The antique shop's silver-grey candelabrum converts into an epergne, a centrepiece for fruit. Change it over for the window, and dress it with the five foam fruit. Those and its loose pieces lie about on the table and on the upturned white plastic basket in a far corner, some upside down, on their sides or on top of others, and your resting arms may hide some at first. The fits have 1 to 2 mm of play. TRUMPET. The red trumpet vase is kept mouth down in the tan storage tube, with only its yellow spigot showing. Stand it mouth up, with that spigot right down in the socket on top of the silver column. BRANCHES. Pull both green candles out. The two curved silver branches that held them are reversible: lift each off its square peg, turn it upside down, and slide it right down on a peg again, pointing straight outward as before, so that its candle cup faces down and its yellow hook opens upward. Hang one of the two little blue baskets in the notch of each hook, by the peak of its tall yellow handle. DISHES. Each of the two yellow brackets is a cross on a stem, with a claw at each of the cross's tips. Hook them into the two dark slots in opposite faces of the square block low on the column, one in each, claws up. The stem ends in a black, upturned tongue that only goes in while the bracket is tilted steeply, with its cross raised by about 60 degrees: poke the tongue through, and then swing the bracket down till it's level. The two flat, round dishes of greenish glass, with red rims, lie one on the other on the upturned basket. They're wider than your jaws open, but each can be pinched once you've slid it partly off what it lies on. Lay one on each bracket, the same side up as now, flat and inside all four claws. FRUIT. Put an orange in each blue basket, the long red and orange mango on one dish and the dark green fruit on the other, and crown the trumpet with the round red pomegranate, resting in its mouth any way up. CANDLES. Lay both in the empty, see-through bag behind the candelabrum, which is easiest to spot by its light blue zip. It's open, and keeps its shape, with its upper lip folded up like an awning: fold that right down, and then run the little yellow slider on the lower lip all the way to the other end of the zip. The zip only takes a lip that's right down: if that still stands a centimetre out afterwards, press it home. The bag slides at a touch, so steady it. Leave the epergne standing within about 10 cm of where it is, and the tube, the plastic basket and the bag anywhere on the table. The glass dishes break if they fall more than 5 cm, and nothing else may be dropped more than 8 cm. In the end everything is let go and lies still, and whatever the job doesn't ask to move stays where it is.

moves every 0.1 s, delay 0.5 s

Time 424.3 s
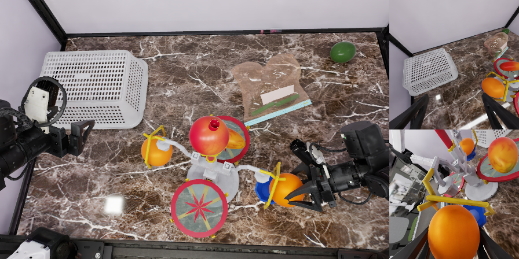C566 R537673290410541487519564575065 L424643325531559574592500461093

R498503509503504498490
R499503508502503498490
R499503507502503498490
R499503507502503498490
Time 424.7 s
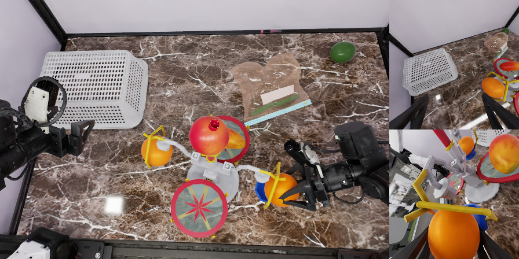C566 R534675290410541487519564574065 L424643325531559574592500461093

R499502506503503499490
R499501504502502500490
R499500502
hold
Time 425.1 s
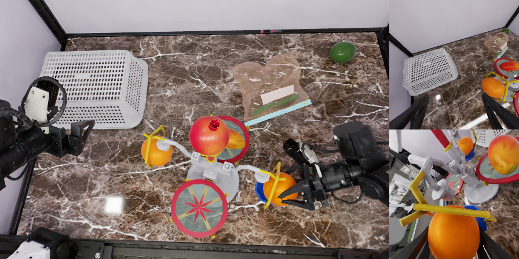C566 R534675291410542488520564574065 L424643325531559574592500461093

hold
hold
hold
R500500499500500500525
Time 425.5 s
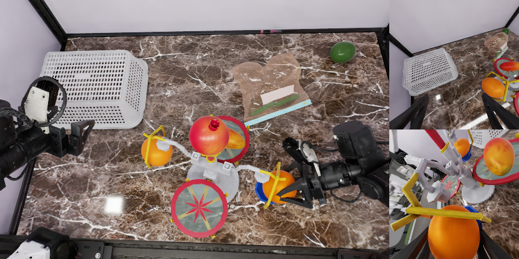C566 R534676293410543491522562575065 L424643325531559574592500461093

R500500499500500500525
R500499499500500500520
hold
hold
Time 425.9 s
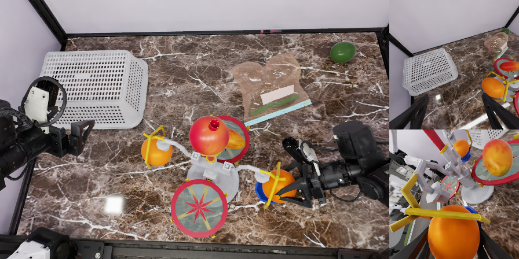C566 R534676293410543491523562575065 L424643325531559574592500461093

hold
hold
hold
hold
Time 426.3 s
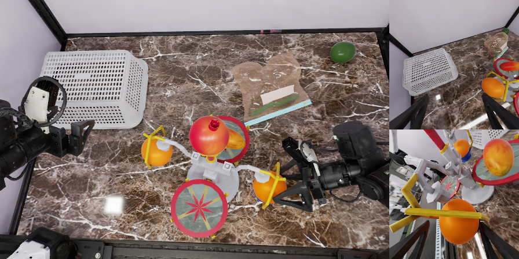C566 R534676293410543491522562575089 L424643325531559574592500461093

hold
hold
R503500499500500500506
R504499499500500500506
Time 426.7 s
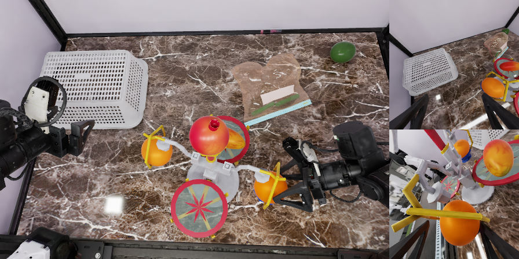C566 R534676293410543491522562575089 L424643325531559574592500461093

R508497498
R511495497
R516494497
R519492498
R523491497
R525489496500497502500
R522487496501496503500
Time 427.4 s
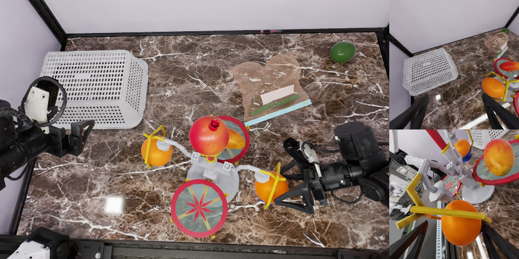C566 R534675292410543491523562575094 L424643325531559574592500461093

R518486495501495504500
R511491507500499500500
R507495521499503495500
R508502546498512486500
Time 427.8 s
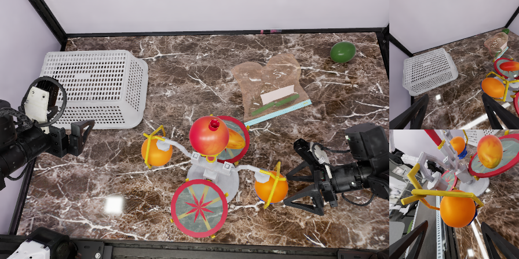C566 R541676292411546493527562573094 L424643325531559574592500461093

R513508566498519477500
R521513579497527473500
R526516585497531471500
R533517585498534471500
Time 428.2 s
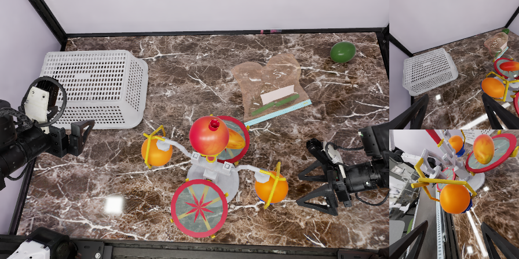C566 R546675292412548493528562573094 L424643325531559574592500461093

R536515587500535472500
R541512588502537474500
R545509588504539475500
R549507587506540476500
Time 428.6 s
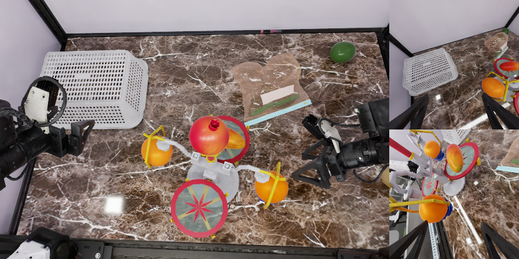C566 R549678308423563504550557565094 L424643325531559574592500461093

R552504587507541477500
R556501586509543478500
R559498584511544478500
R562496580514545479500
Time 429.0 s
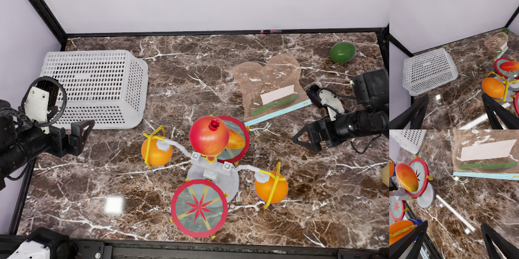C566 R559683331447582521580541544094 L424643325531559574592500461093

R563494577516546480500
R556497576519547481500
R549500575521547481500
R535507572524546482500
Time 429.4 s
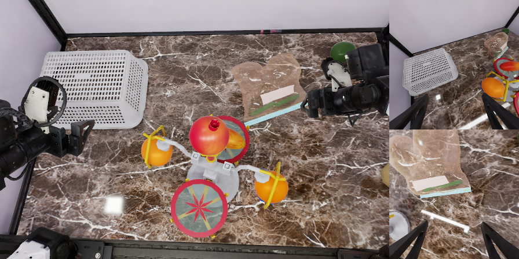C566 R572686353477590537597520512094 L424643325531559574592500461093

R524511569526545482500
R515514561528540484500
R513515554528535486500
R520509538522526490500
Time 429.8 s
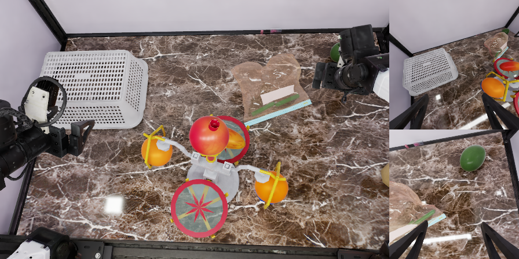C566 R586688373512587548597501475094 L424643325531559574592500461093

R526501529517518493500
R523490519512512495500
R520484515510508496500
R517486512509507496500
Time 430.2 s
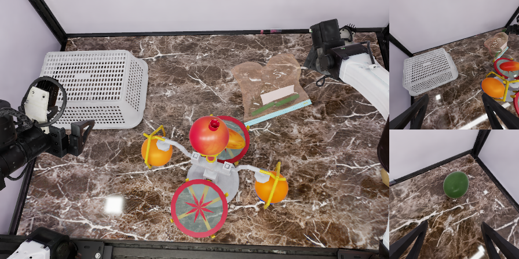C566 R590698392544574552581493442094 L424643325531559574592500461093

R515491508506506496500
R513493507505505497500
R513494506504505497500
R511495506504504497500
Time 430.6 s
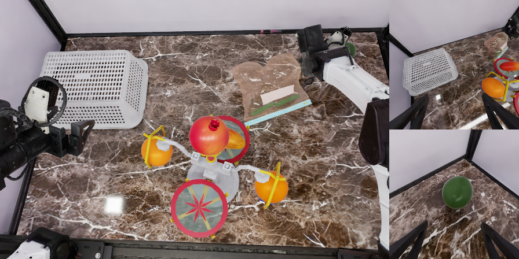C566 R592702398554565553572496431095 L424643325531559574592500461093

R508496505503503498500
R504498502
hold
hold
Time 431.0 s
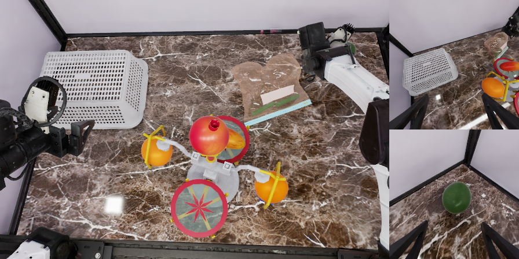C566 R594701400556563554571497429095 L424643325531559574592500461093

hold
hold
R500501502
R502502505
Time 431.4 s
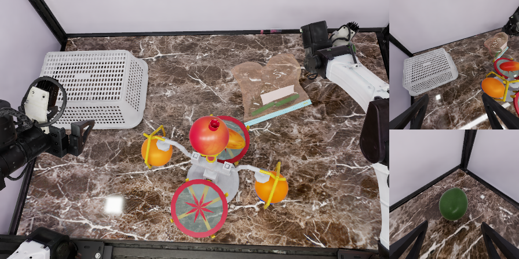C566 R597700401560560554568498427095 L424643325531559574592500461093

R507506511
R511510514
R516516516
R518519517497499500500
R516519517497498500500
R513519516497496501500
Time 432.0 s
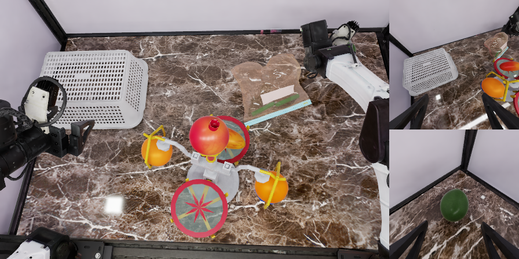C566 R597699402560559554568499427095 L424643325531559574592500461093

R507516511496495501500
R503513508497495501500
R499507506498495501500
R496505504498495502500
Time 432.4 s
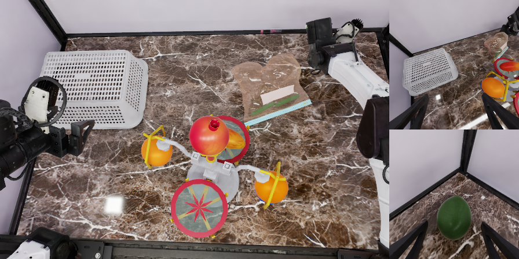C566 R602702407562558553565500424095 L424643325531559574592500461093

R495503503498496502500
R496504503498496502500
R496504502498496502500
R496506500497496501500
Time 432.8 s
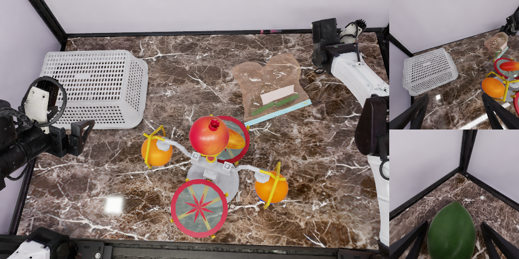C566 R607707410562558552565498424095 L424643325531559574592500461093

R497505500497497501500
R498505499498498501500
R499504499
R500503499
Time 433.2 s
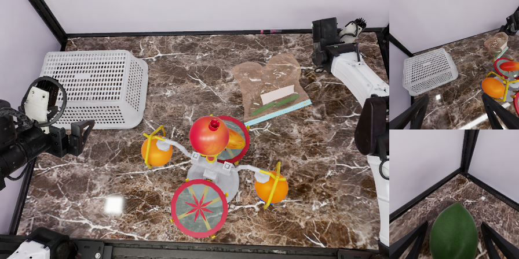C566 R607706411562558553566499425095 L424643325531559574592500461093

R501502499
R501502498
R501502498
R501502498
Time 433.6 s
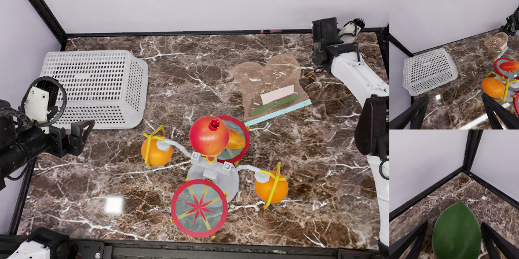C566 R606707411559560554568499427095 L424643325531559574592500461093

R501502498
R501502498
R501502498
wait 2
R500498501
R500497501
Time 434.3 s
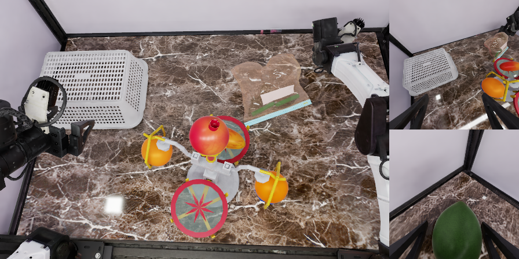C566 R606707411559560554568499427095 L424643325531559574592500461093

R500497501
R500497501
R500497501
R500497501
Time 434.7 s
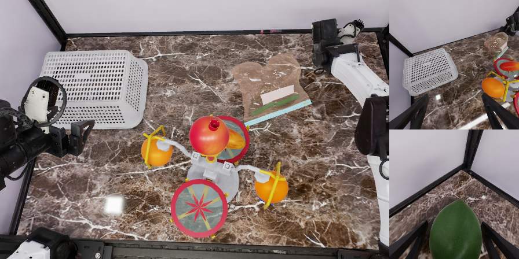C566 R606708411559560554568498427095 L424643325531559574592500461093

R500497501500500500460
R500498501500500500460
R500497501500500500466
R500497501501500500484
R500498501501500500485
R500500500500500500485
R500499501
hold
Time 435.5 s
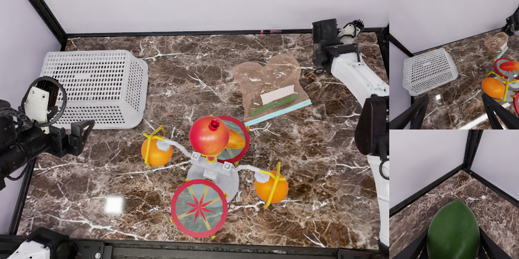C566 R606708411559561553568498427063 L424643325531559574592500461093

hold
hold
R500503499
R500502499
R500502499
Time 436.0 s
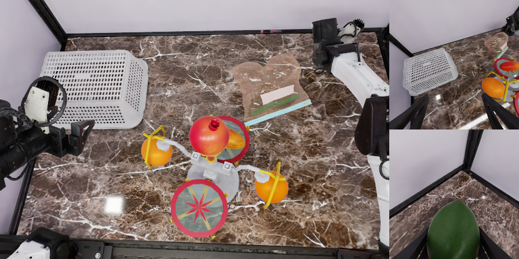C566 R606708411559560554568498427063 L424643325531559574592500461093

R500502499
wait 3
R500490499
R500479499
R500468500
R500458501
R491456501503498500490
R481460498503496501490
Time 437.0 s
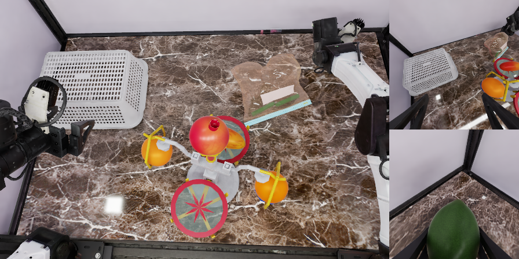C566 R606707411559560554568499427063 L424643325531559574592500461093

R463450496505492502490
R447431495509488503490
R432411493513484505490
R425400490515482506490
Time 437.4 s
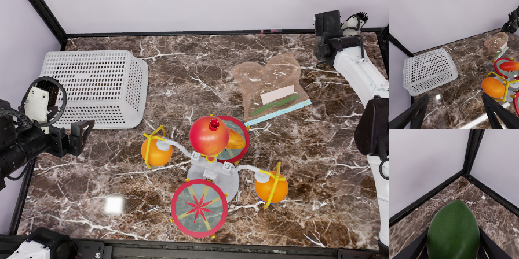C566 R605701412559560554568499427063 L424643325531559574592500461093

R427401486516482507490
R433411483514482507490
R438421477512482507490
R439424475512482507490
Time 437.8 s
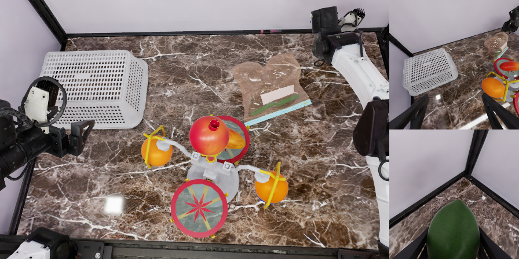C566 R599695411556560556571499430063 L424643325531559574592500461093

R439422469513482507490
R439416466514481508490
R442415461515481508490
R444414458515481509490
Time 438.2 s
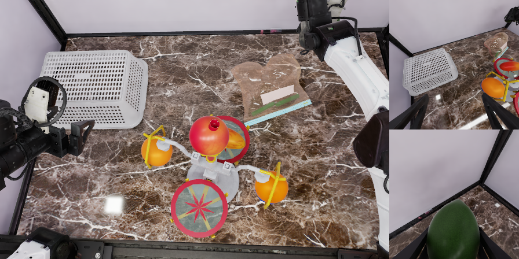C566 R578670408543554572582511443063 L424643325531559574592500461093

R449417453514481509490
R451418451514480509490
R454422446514480509490
R457422443514480510490
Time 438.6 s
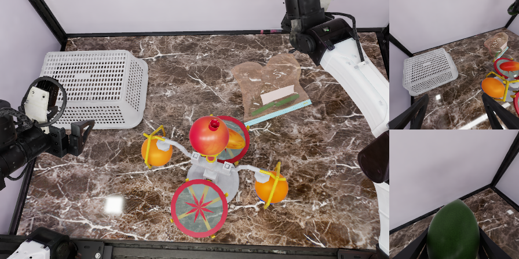C566 R561652401529550582589518458063 L424643325531559574592500461093

R461423439514479510490
R464422436515479511490
R469425433514479510490
R472425431515479511490
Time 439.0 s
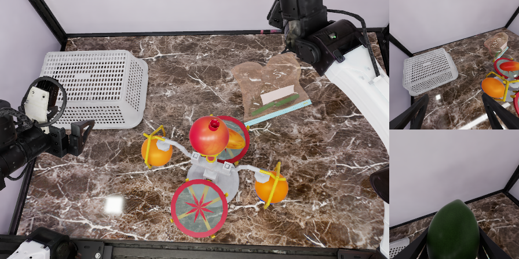C566 R546632389512541590593528475063 L424643325531559574592500461093

R475429427514478511490
R476435425513477510490
R466454424511474507490
R454471425508471504490
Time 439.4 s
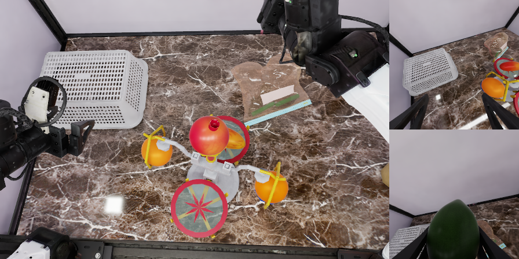C566 R534613373493532594593536495063 L424643325531559574592500461093

R442497431505470499490
R434513437503469496490
R435524439502470494490
R439524436501470494490
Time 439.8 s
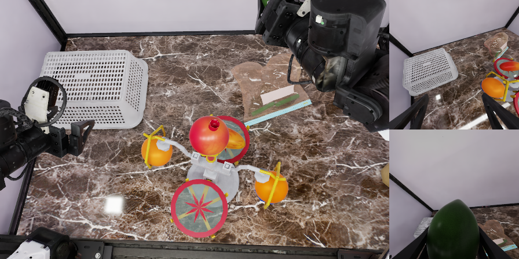C566 R526595353474520594589543516063 L424643325531559574592500461093

R445520431502470496490
R448518428502470497490
R453522425502470497490
R458519422502470497490
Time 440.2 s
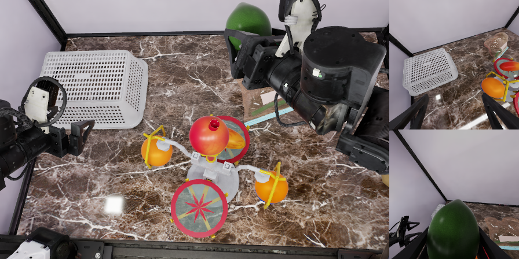C566 R509596334450521584583539539063 L424643325531559574592500461093

R464521421503471498490
R470523419502471497490
R477547426501473491490
R479575433500475483490
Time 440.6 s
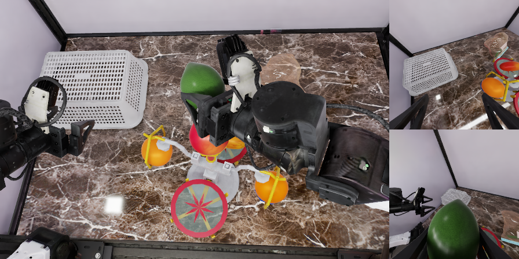C566 R491609316433530567574533559063 L424643325531559574592500461093

R491597460502483477490
R502592482505490478490
R512580495507494482490
R516573499508495484490
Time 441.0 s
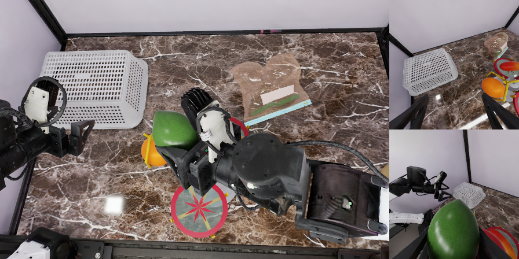C566 R481613296420529552559528576063 L424643325531559574592500461093

R516565501507496488490
R515557502507497492490
R508538503506498498490
R501523503505499503490
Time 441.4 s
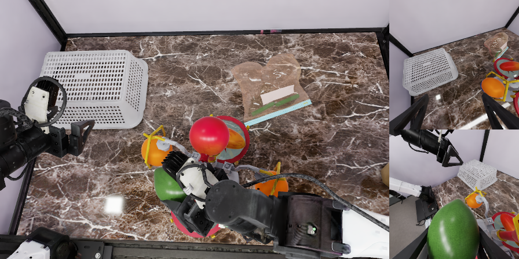C566 R480643285424551539553515583063 L424643325531559574592500461093

R494504503504499506490
R492496502503499507490
R493494501502499506490
R496495501502499505490
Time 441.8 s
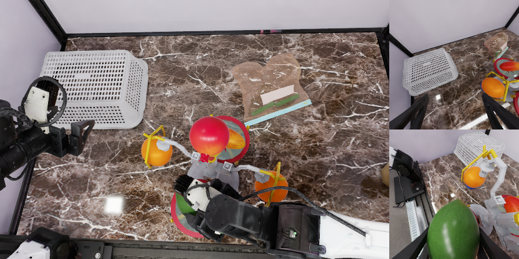C566 R487669284434565538551501586063 L424643325531559574592500461093

R497497501502499504490
R498498501502499503490
R499498500
R499496500
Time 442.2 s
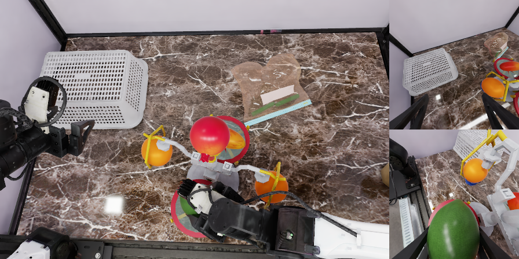C566 R487673284434564540551499586063 L424643325531559574592500461093

R499496500
R500497500
R501497500
R501498499
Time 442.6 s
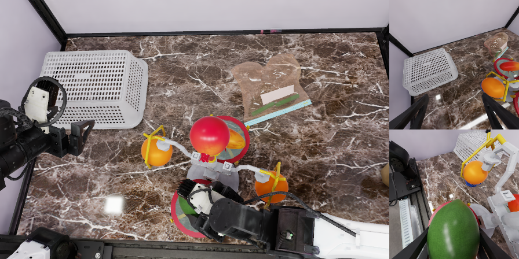C566 R487673285433562540551499586063 L424643325531559574592500461093

R501498499
R501498500
R501498500
R501498499
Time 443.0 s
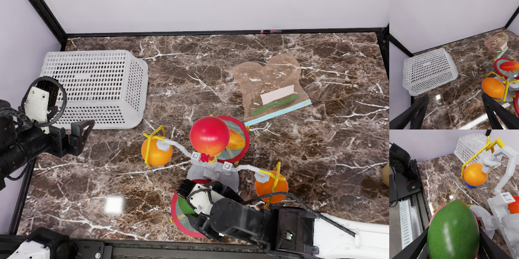C566 R486673285432561540550499587063 L424643325531559574592500461093

R501498499
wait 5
R500508501
R499514501
R499524502
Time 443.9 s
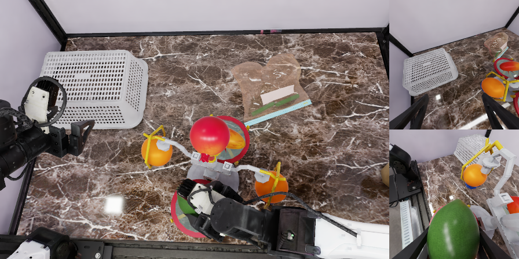C566 R486672285431560540550499586063 L424643325531559574592500461093

R497530502
R495528503
R493525503
R493516503
R493509503
R494506502
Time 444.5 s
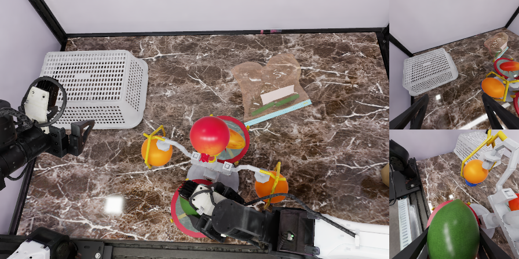C566 R488675284432561540550499586063 L424643325531559574592500461093

R495507502
R495508502
R496509502
R497508501
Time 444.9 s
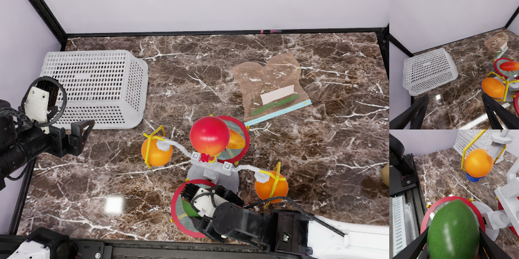C566 R488681285432561540550499586063 L424643325531559574592500461093

R498506500
R499502499
hold
R499500499499500500528
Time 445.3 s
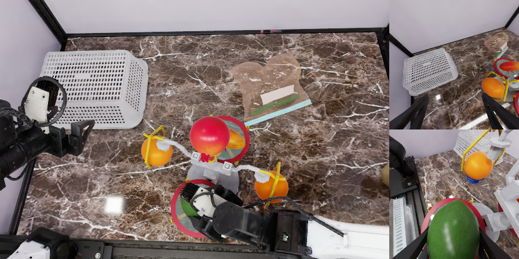C566 R487681285431560541551499586063 L424643325531559574592500461093

R500501499499500500528
R500501499499500500523
hold
hold
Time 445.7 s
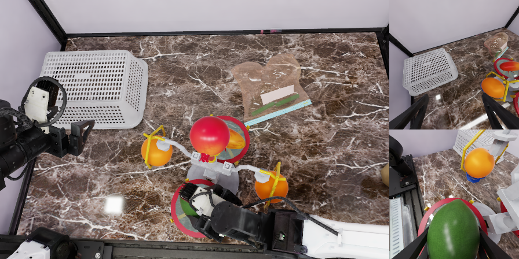C566 R486682285432561541551499586063 L424643325531559574592500461093

hold
hold
hold
hold
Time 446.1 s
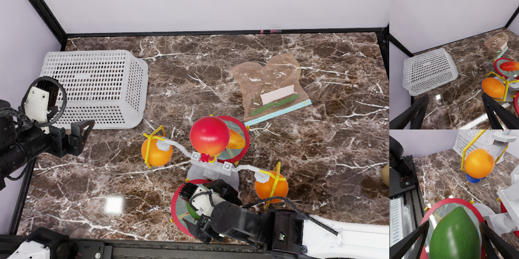C566 R486682286432560541551499586089 L424643325531559574592500461093

hold
hold
R504498498
R507495496
